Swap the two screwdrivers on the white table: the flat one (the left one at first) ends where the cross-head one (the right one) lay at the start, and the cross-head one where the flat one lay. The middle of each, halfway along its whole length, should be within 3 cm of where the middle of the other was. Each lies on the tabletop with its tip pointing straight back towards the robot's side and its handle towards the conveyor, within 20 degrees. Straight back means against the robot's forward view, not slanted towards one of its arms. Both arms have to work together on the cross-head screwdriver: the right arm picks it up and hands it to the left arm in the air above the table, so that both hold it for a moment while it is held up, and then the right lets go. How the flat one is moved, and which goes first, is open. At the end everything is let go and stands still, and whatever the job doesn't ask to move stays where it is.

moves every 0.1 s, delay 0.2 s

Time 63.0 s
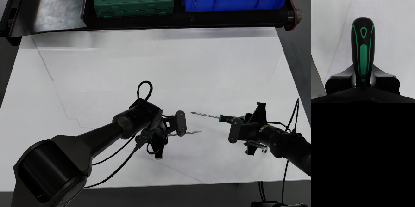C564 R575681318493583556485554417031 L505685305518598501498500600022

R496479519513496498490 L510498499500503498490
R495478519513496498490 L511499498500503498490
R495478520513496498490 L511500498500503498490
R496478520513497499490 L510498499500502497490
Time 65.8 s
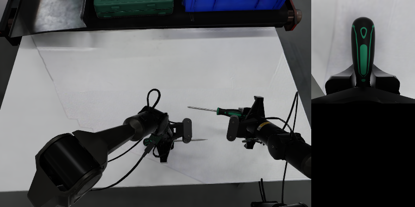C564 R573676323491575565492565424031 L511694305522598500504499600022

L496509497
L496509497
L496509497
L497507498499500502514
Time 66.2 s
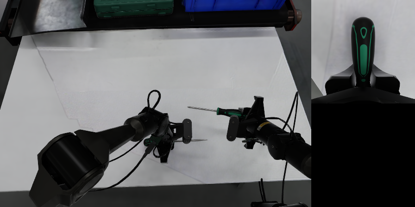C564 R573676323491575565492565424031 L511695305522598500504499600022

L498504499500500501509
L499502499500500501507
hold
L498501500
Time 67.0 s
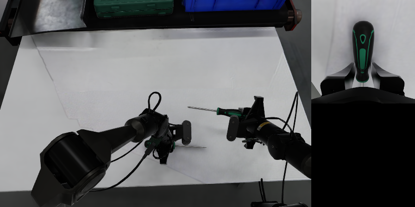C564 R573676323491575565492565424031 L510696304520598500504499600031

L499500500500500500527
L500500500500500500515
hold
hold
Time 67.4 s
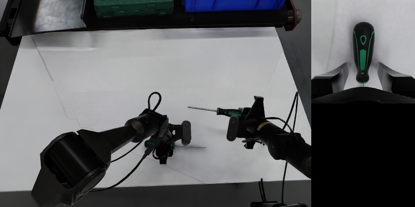C564 R573676323491575565492565424031 L510697304520598500504500600057

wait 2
L498491500500500500508
L496482500500500500508
L494468501499498499500
L494457502498496497500
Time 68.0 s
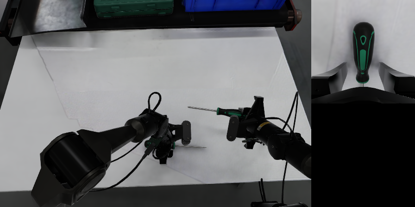C564 R573676323491575565492565424031 L510696304520598500504499600065

L494455504498495496500
R495498502502498500490 L496453507497491493500
R491497503504496499490 L498452507495487490500
R491496503504495499490 L500459506495487490500
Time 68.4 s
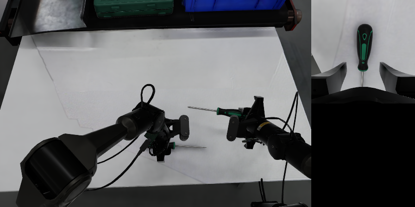C564 R572676323491575565493565424031 L507684304522597498500502600065

R484493503506492498490 L502458506494486488500
R476492503508488496490 L503455506494485487500
R479493502507489497490 L503462505495488489500
R475491501509487497490 L504460504494487487500
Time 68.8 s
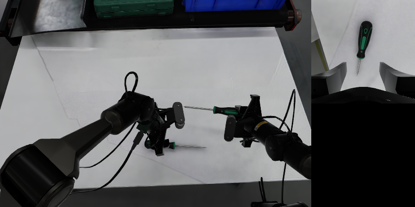C564 R567673325486571569499570428031 L506672306532595497485508599065

R470489500511486497490 L504456504493486485500
R474490500510488498490 L505462504495489487500
R471488499511486498490 L505460504495489486500
R467486498512485499490 L505458504494489485500
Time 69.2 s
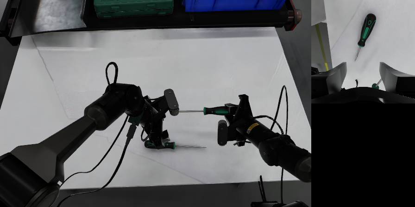C564 R558670325477564573513576437031 L505662308543590498473516595065

R472488497510488499490 L505464503495491487500
R470487495511487499490 L506468503496493488500
R467486492512485499490 L506472501497494489500
R472487493510487500490 L506476501498495491500
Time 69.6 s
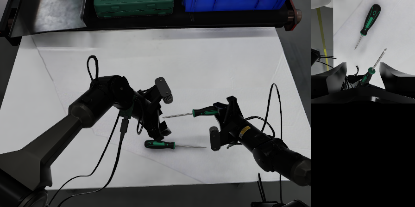C564 R549667325467557575523582447031 L505653309552585499466522591065

R469485491511486501490 L507482501498497493500
R467484489511485501490 L506487501498498495500
R470485489511487502490 L506489501499499495500
R473486488510488502490 L507489501499499495500
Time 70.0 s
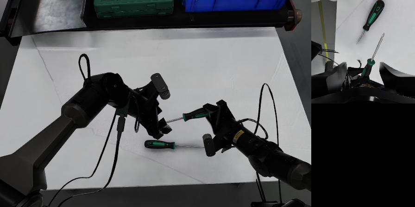C564 R539663322456550574530587460031 L505650309556583499464525590065

R476487489509489502490 L507490501499499495500
R479488490508490502490 L505491500500500496500
R482489491507492502490 L503494500
R485491492506493502490 L502497500
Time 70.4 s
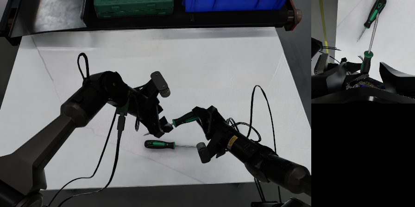C564 R532661319447544572533589469031 L506649309558582499464526589065

R490493495505495501490 L501498500
R492494496505496502490
R492494495504496502490
R491494495504496502490
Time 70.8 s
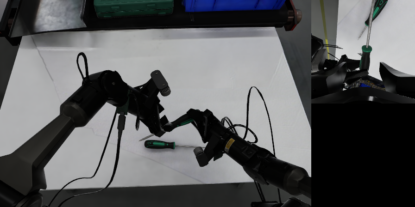C564 R528659317442540571534591476031 L506648309559581500464527589065

R491494494504496502490
R491493494505495502490
R494494496504497502490
R496495498503498502490
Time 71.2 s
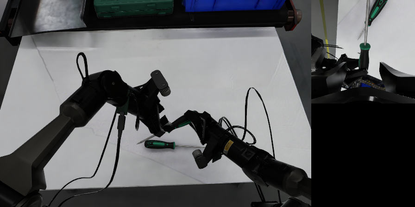C564 R526658315439538569534592479031 L506648309559581500464527589065

R497496499502499501490
R498497499
R498497500
R499497500
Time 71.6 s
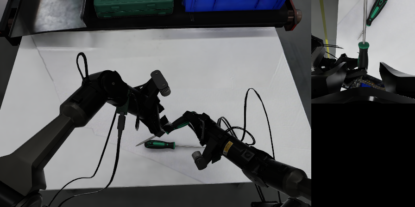C564 R525658315438538569535592481031 L506648309559581500464527589065

R499497500
R499498500
hold
hold
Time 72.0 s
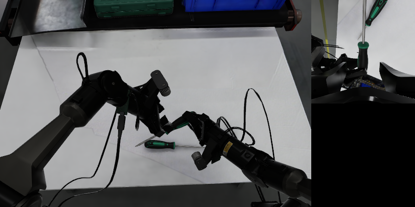C564 R524657315437536569534592482031 L506648309559581500464527589065

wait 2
L505506500
L510512501
L514519500
L516524501
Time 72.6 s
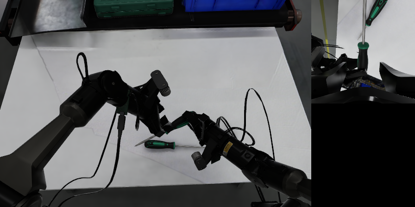C564 R524657315437536569534593482031 L507648309559580500464527590065

L514526500
L511524500
L508520500
L507517500
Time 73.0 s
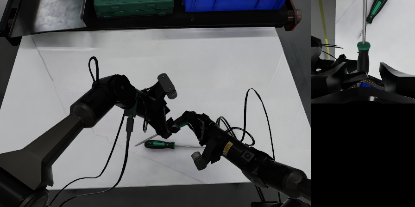C564 R524657315437536569534593482031 L512653310560580500465526590065

L506516499
L505517498
L505517498
L505517499
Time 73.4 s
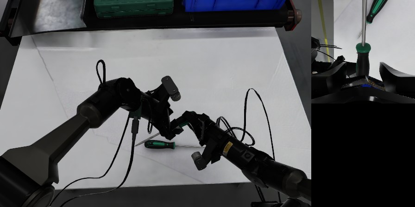C564 R524657315437536569534593482031 L514655310560580500465526590065

L504514499
L502512498
L500510498
L499509498
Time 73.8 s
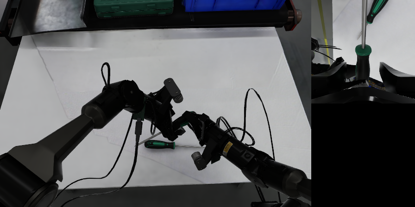C564 R524657315437536569534592482031 L515658310560580500464527590065

L499509498
L499509499
L500507499
L500504499499499501460
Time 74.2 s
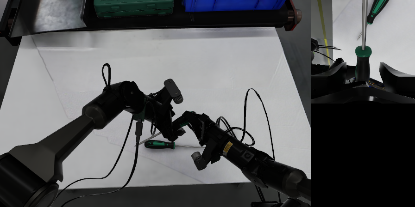C564 R524657315437536569534592482031 L515659309560580500464527589065

L500502499499499501460
L500501500499500500460
L499501500500500500469
L499500501500500500472
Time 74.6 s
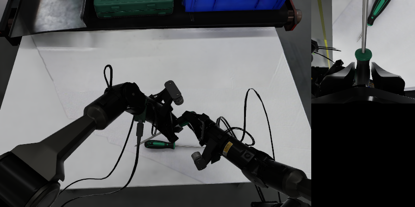C564 R524657315437536569534592482031 L515660309559581499464527589029

L499500501500499500472
L499500500500499500472
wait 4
R500499501500500501528
R500499501500500501528
R500499500500500501522
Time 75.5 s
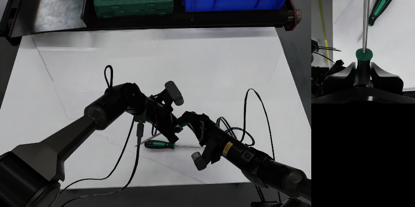C564 R524657315437536569534592482035 L515660309559581499464527589029

L501497501
R501502500 L501496501
R501502500 L501497501
L501497501
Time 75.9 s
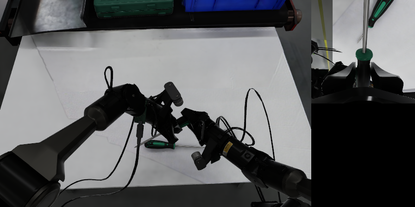C564 R524656315437535569532593482057 L515661309559581499463528589029

R506498493500499499509 L501497501
R511495487500499499509 L501497501
R516495484496501499500 L501497501
R518498484491503499500 L501498501
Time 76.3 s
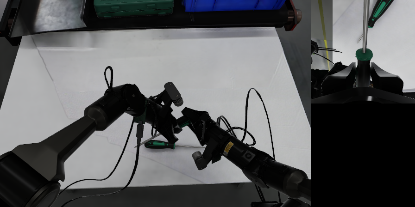C564 R525655314436534569532593483065 L515661309559581499463528589029

R512506494485507499500 L497501504499498502490
R505512504481509499500 L493504507499496503490
R499514511479510499500 L486509514497491506490
R495515512478511500500 L479514521496486508490
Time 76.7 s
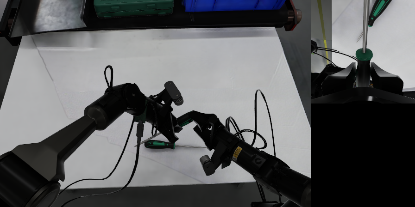C564 R530655311441543568532590471065 L515660310558581500462527589029

R493520510476511499500 L473518527496482510490
R492522508476511499500 L469521530496479511490
R495518503483508499500 L478516523497485507490
R494518501483508499500 L477515524498485507490
